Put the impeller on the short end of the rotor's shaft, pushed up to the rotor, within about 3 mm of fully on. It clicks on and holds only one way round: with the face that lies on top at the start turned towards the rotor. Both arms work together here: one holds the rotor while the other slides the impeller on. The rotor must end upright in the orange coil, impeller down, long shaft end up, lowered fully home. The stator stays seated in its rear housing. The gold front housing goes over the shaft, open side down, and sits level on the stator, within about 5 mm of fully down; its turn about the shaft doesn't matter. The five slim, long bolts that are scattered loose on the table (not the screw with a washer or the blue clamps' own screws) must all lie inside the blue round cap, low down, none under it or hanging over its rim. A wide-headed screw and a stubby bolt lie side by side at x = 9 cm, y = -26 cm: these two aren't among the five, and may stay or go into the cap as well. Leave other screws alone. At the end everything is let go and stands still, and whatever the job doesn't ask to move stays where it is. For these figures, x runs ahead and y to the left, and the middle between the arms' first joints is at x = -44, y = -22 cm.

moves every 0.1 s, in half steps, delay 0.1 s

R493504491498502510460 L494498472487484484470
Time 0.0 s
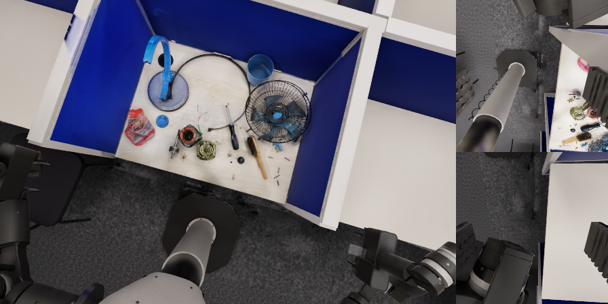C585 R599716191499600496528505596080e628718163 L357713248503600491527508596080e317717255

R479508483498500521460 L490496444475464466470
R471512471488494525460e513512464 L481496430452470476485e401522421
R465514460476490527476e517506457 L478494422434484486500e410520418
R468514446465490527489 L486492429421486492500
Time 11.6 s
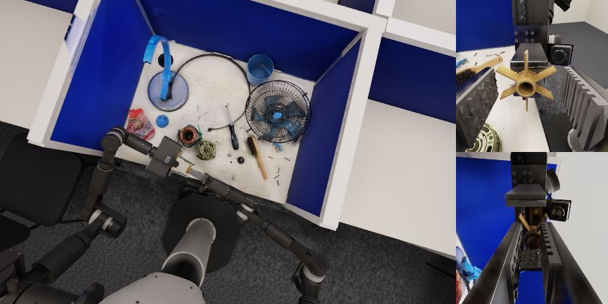C585 R465762253418465545530406482013e581757162 L465763252583534455452501412046e373767210

L475494518497492507509
L464504524493486512509e457502506
L461516527487472521500e449508492
L459530531483460532500
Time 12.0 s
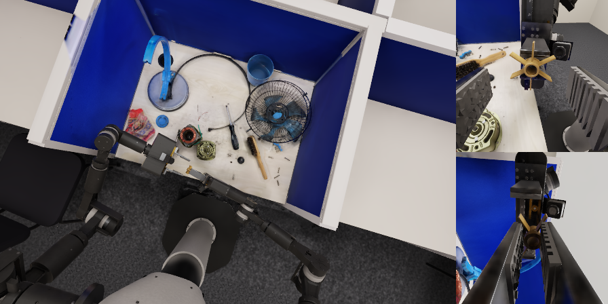C585 R465762253418465545530406482013e581757162 L460763256584537461460493409055e369767211

L465538527479454537500
L470544527475450540500
L474544522474448541500
L476542521476448542500
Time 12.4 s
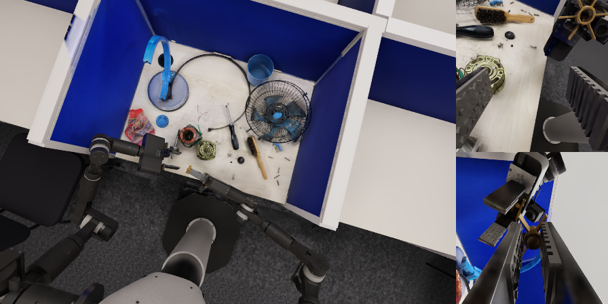C585 R465762253418465545530406482013e581757162 L453771263580557483502469405055e364769206

L479538524477450540500e503498503
L478538528476448542500e510492519
L473542528476450542500
L478542528474450541500
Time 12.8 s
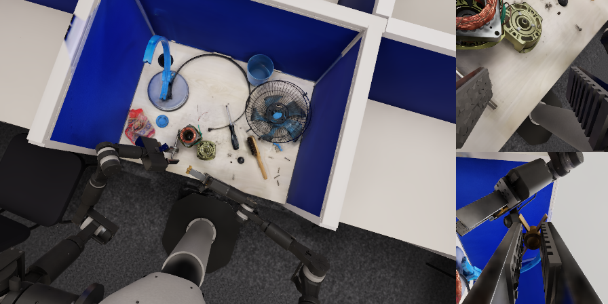C585 R465762253418465545530406482013e581757162 L446781269560580499551461423055e366769206

L479540526474448541500
L479538526477448540500
L484532524479454535500e529476544
L485528520481462531500e522474548
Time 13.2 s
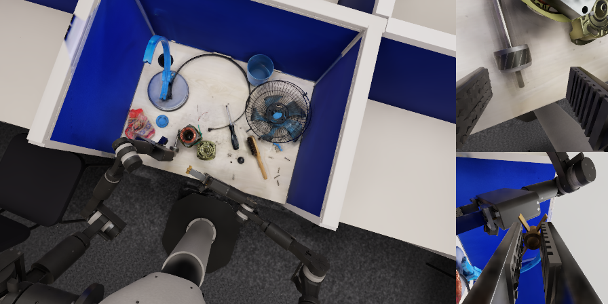C585 R465762253418465545530406482013e581757162 L440791274532595501587471459055e375765212

L484520519486474523500
L490512513492486514500
L497504507498494506500
hold
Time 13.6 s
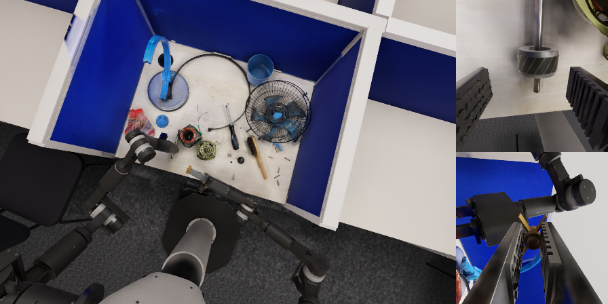C585 R465762253418465545530406482013e581757162 L437795277517598496596482477055e378762219

Le491498505
Le491498505
hold
hold
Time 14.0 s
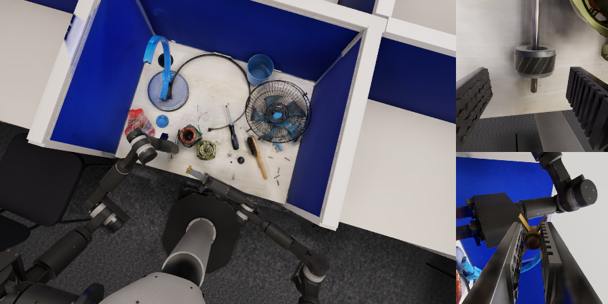C585 R465762253418465545530406482013e581757162 L438795277517598496596483478055e378762219

hold
hold
hold
hold
hold
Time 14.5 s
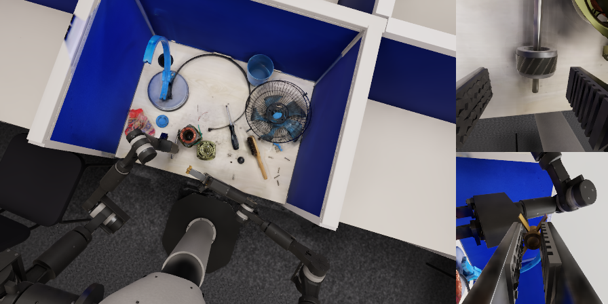C585 R465762253418465545530406482013e581757162 L438796277517598496596483478055e378762219

hold
L503510499497500490500
L507520499496500483500
L507538499495498481500
L512550498494498478500
L511550494496498488500e472510484
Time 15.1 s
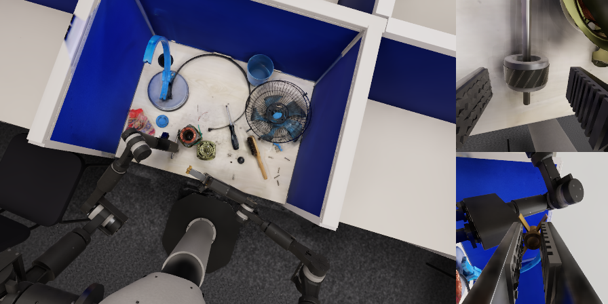C585 R465762253418465545530406482013e581757162 L441800278530595495593470479055e375764216

L510544491e479506494
L504530495
L502516496
L501508498498500499479
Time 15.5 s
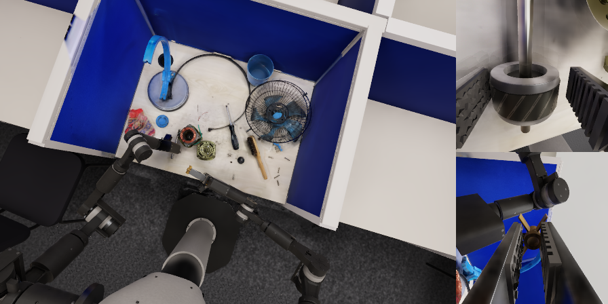C585 R465762253418465545530406482013e581757162 L442807277533594494592466479055e372765214

L501504498498500499479
L500500500500500500491
L500500500500500500491
L500500500500500500491
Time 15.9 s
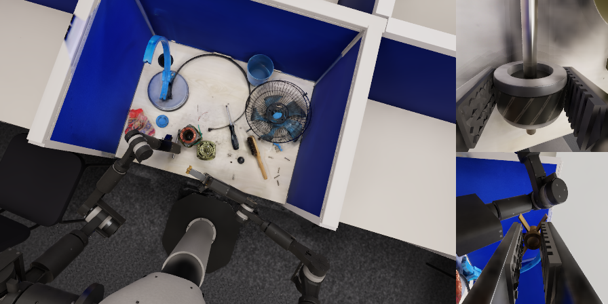C585 R465762253418465545530406482013e581757162 L443808277534594493592466480044e372765214

hold
L497498501500498500490
L493496501502494501490
L481496499503484499490
L471498497501474498490
L468502493498472499490
